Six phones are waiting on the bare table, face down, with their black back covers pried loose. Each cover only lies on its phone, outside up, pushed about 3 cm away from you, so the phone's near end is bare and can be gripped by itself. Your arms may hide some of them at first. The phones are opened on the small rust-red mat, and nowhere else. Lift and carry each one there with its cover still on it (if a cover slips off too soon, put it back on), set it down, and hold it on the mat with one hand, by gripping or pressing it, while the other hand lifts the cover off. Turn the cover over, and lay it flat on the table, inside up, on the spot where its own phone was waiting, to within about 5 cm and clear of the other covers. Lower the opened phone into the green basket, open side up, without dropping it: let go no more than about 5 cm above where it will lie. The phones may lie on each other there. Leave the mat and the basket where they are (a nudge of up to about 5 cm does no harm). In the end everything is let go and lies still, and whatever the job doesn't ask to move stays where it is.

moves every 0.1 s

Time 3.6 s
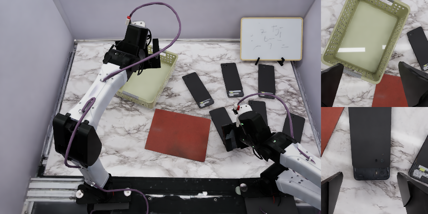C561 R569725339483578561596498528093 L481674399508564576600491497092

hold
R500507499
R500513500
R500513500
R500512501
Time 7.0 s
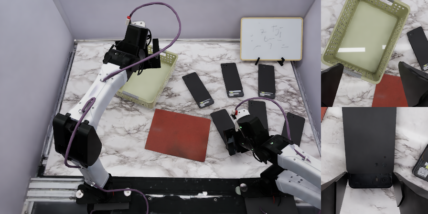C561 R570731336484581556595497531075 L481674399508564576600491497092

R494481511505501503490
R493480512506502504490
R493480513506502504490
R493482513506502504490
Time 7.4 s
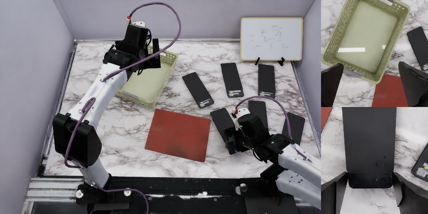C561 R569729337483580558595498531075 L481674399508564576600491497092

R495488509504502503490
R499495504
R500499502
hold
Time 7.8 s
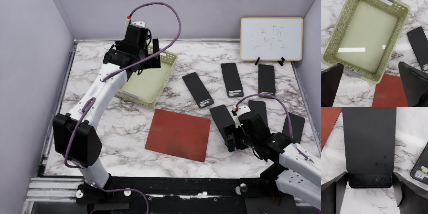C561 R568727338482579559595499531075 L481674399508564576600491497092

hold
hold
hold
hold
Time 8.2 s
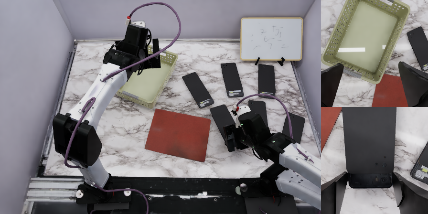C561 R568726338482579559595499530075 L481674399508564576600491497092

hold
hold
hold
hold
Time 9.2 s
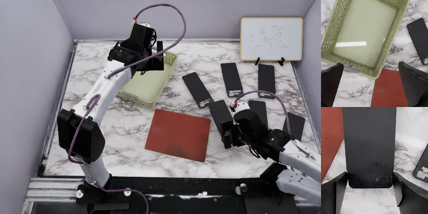C561 R562719340483576563596500526075 L486677397509571570600494493092

R471488491496514499490 L532522479486505503500
R479498490496515497490 L526520479488503502500
R480503491496516496490 L526519481489502502500
R476503492498516496490 L527518483490502501500
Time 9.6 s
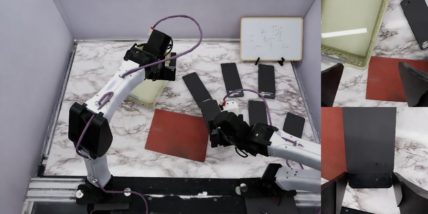C561 R551717338488578561598502517075 L496686389511580559599497487092

R474502492499515497490 L527518484491501501500
R472502493500515497490 L528521483491501501500
R473502493500515496490 L529522482490501502500
R473502494501516495490 L530521483490501501500
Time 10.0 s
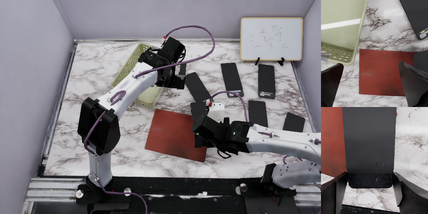C561 R537716337492579561600504507075 L505695384510586550599498483092

R473504493501515494490 L532521483490502501500
R475506492501515494490 L531522482489502501500
R479507492501514493490 L530522481489502502500
R480511492501515492490 L529524482488502502500
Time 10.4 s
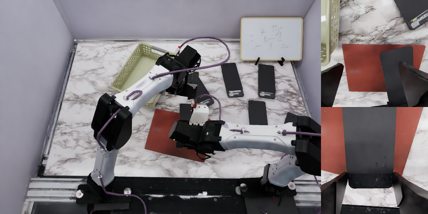C561 R522717336498579561600507495075 L516703378510591540598499478092

R482515492501515491490 L527526482488502502500
R489516493501513491490 L521523484489501502500
R498518493501511490490 L515522487490500502500
R506518494502509490490 L511518490493500501500
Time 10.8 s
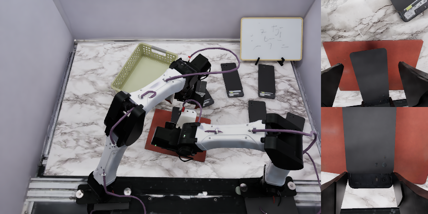C561 R511722334503581559598508483075 L522713373508595530597499475092

R508516495502508489490 L510515493495500501500
R510514495502506489490 L508512495496499500500
R513512496502504489490 L506511498
R517510496503502489490 L504510500
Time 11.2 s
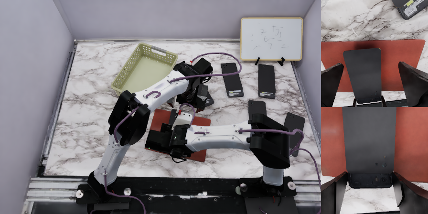C561 R508726334507581558597509477075 L524717371507596526597499475092

R519509496503500488490 L503509501
R519510496503499488490 L503510501
R518510497503499488490 L501512500
R518510498503499489490 L500514499
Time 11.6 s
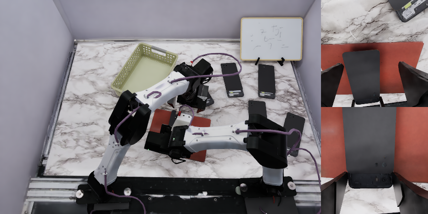C561 R508727334508581558597508476075 L525718372508596526597498475092

R519511498503499489490 L500515499
R519509497503499489490 L500513499
R521508497503499488490 L500511499
R522508497502499487490 L500508499
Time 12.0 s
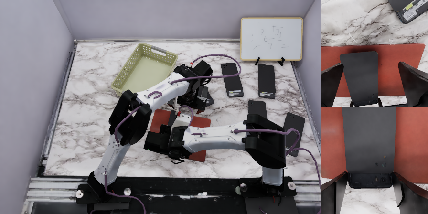C561 R507728334507581558596509475075 L525720372509596527597498475092

R523507497502499487490 L499507499
R523506497502498488490 L499507498
R522505497503498488490 L499506498
R522505496502499488490 L499506498
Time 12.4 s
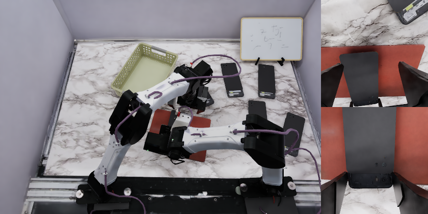C561 R507728334508580560597508476075 L525721372509596526597498475092

R521506496501499489490 L499505498
R518506497500499491490 L499502499
R514504498500500494490
R509502499499500496490
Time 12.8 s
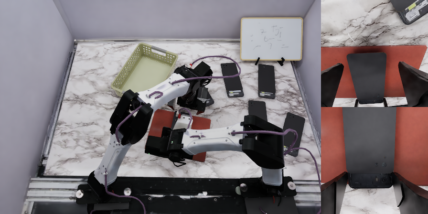C561 R512730333514578560597501477075 L525722372508596525597498476092

R504501499
R500500500
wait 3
R499502500 L498504499
R499505500501500501490 L497508498
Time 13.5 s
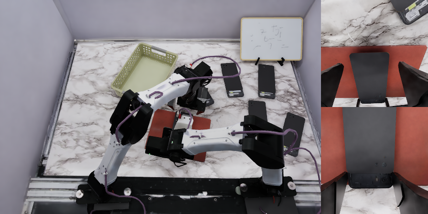C561 R512730333515578560597499477075 L524723371508596525597499476092

R499507500 L497515498
R500508500 L498516499
R498508501 L501513502502499499500
R497505501 L503509503502499498500
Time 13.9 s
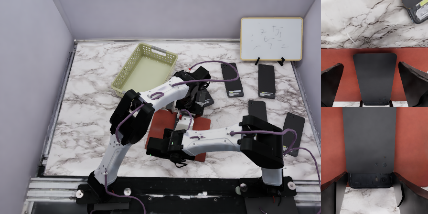C561 R514732333516578560597498477075 L523728370506597524597500476092

R496504501 L503508503502499498500
R497503501 L502509503
R497503501 L501511502
R498503501 L501510502
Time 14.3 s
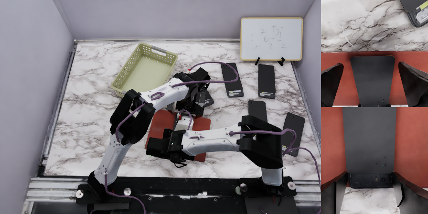C561 R513732333516578560597499477075 L524730370507597525597499477092

R498503501 L501510502
R499503501 L501510501
R499502500 L501508501
R498502500 L500506501
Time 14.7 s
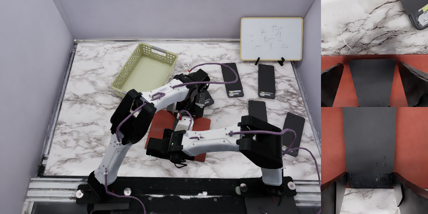C561 R513733333515578561597499477075 L524731371508597525597498477092

R498501500 L500504501
R498501500 L500503501
L500503500
L500503500
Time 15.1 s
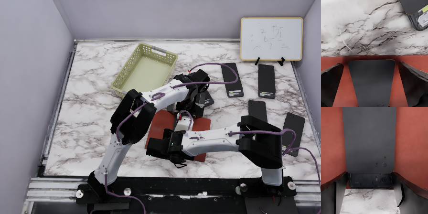C561 R513733333515578561597499477075 L524732371508596525597498477092

L500503500
hold
hold
hold
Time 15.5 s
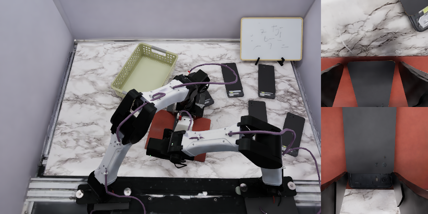C561 R513733333515578561597499477075 L524732371508596525597498477092

hold
hold
R499500500 L499500500500500501470
R500500500 L499500500500500501470
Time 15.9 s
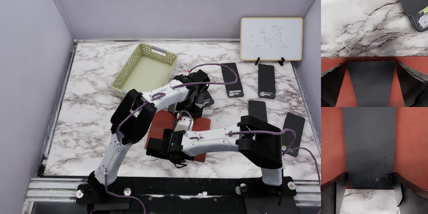C561 R513733333515578561597499477075 L524732371508596525597498477079

L499500500500500501478
L499499501500500501487
L499494503500500501487
L500489506500500500487
L501477512
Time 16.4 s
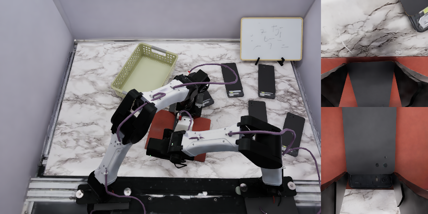C561 R513733333515578561597499477075 L524732371507597525597498477075

L503464517
L503459519
L499461517
R500500500500500500518 L492471508499500497490
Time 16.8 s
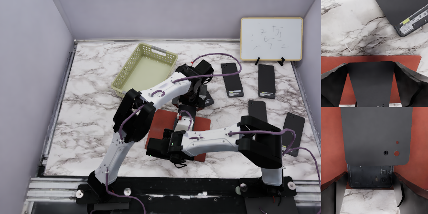C561 R513733333515578561597499477076 L527723376509596528597497478075

R500500500500500500518 L488479503497500494490
R500497500500500500516 L486478500497500486490
R503494499 L485471499498499478490
R504483499500499502500 L488457503500499471490
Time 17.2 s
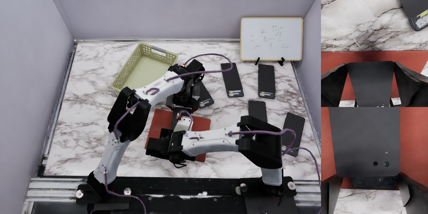C561 R512733334514578562597502477092 L520725373513597520598490482075

R504472499500498506500 L495444511504499465490
R505459499500497514500 L503441517506499463490
R505450499500495520500 L504446515505500463490
R508448500500494525500 L507451516504501464490
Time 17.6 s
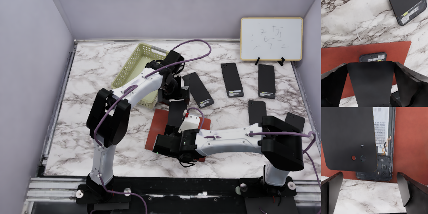C561 R513722333501577564597516479092 L516714377538590522592463488075

R510451502499493526500 L508452517503501464490
R512454506499492526500 L510449520504500464490
R510455508499491527500 L511446521504500463490
R505456512499490527500 L511443520504500463490
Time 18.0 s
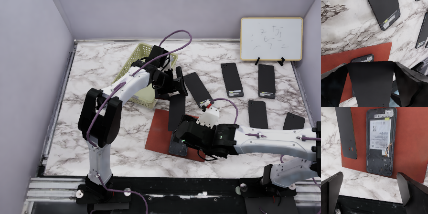C561 R520708336479573565589541482092 L516708382560577522580440493075

R500457513499489527500 L510440520505500462490
R494460517500488528500 L508440519505500462490
R491464518500486528500 L506439518505500462490
R490469520500486528500 L504440516506500463490
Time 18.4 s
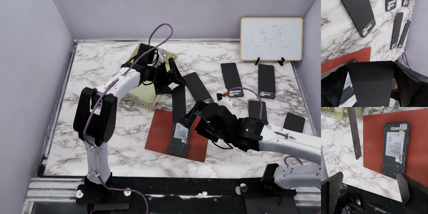C561 R523697344460565565576563485092 L516701388578558525560420499075

R488468521501485529500 L503441514507501463490
R486470519502485528500 L502445510508501466490
R485471516504485527500 L502446508508502468490
R485472513505485526500 L502449506509502471490
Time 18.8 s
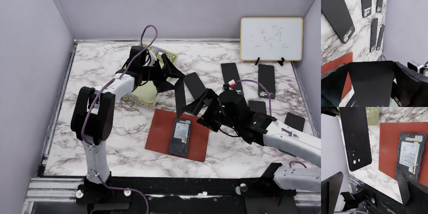C561 R524693353444554563561578487092 L516696392589536528537407504075

R486474512505486525500 L501452504510502473490
R487477512505487523500 L499460502509502475490
R487480513504487522500 L497466501508502476490
R488482513504488523500 L496471501507501478490
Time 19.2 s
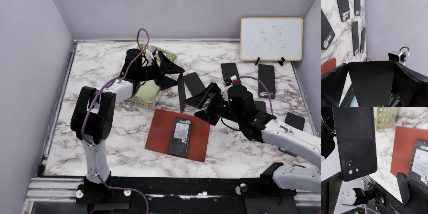C561 R523690358432541561546588492092 L516690393594517531517401503075

R490482513504489524500 L496476500506501480490
R492483509504490521500 L496477498507502484490
R493482508504491520500 L496475497508503487490
R495482508504492518500 L496475496508503491490
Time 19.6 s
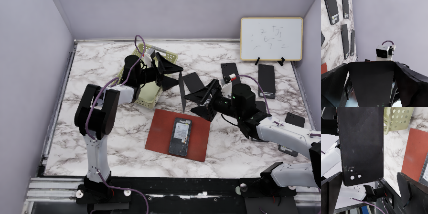C561 R522689362423528557531595495092 L516689394594505533504400504075

R496484508504493518500 L496477496508503493490
R497486507503493519500 L495482495507503496490
R498488507503493520500 L495486495506503497490
R500489506502495516500 L496488495505504498490
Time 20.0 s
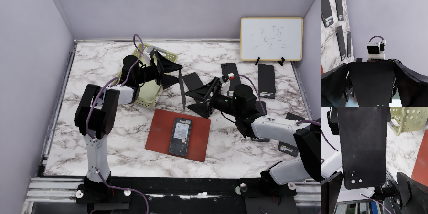C561 R521688365417515554516599497092 L515686394595501533500400500075

R501488505503495515500 L497490495504503498490
R499484501504494515500 L499493497503502499490
R497481498506493513500 L500495500
R498485496504494509500 L500498502
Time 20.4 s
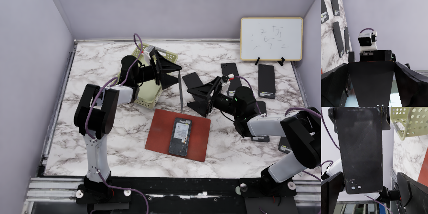C561 R522688367417507555506600497092 L515685392596498529499400498075

R499486494504494506500 L500498503
R499487494504495504500 L500498503
R499490495503495503500 L500498503
R499493495503495503500 L500498503
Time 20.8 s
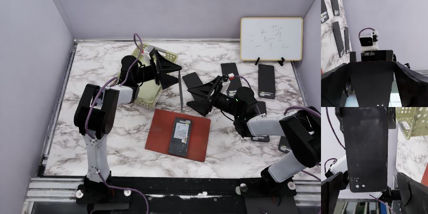C561 R522686367415503553503600499092 L515685392596498529499400498075

R499494496502496502500 L500498502
R499496497502497501500 L500498502
L500498502
L500498502
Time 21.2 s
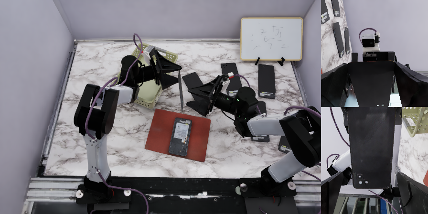C561 R521684365414501550501600501092 L515685393596499529499400499075

L500498501
R500501502 L500498500
R500501502 L500498500
R500501502
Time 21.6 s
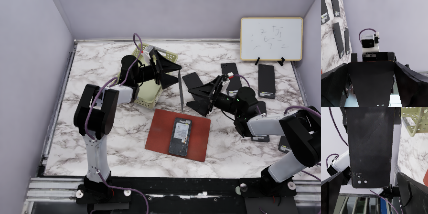C561 R521684365413501550501600501092 L515685393595499530499400498075

R500500502
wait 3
R495499499499500501500
R491498496
R491498496
R489498495
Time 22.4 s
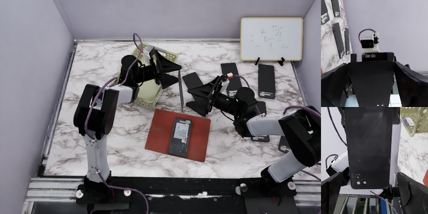C561 R521685365414501550501600500092 L515684393595499530499400498075

R488497493
R487498493
R488498493499500502500
R490498494
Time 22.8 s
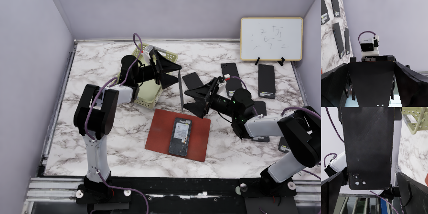C561 R518685364413501550501600500092 L515684393595499530499400498075

R490498495
R490498494
R492498495
R494497496
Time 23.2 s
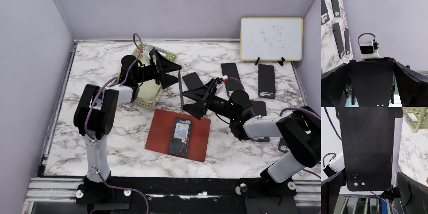C561 R516685363413501550501600500092 L515684393595499530499400498075

R496497497
R496497497
R496497497
R496497496
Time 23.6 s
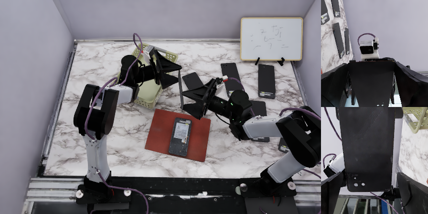C561 R516685363414501551501600499092 L515684393595499530499400498075

R497498497
R499498498
hold
hold
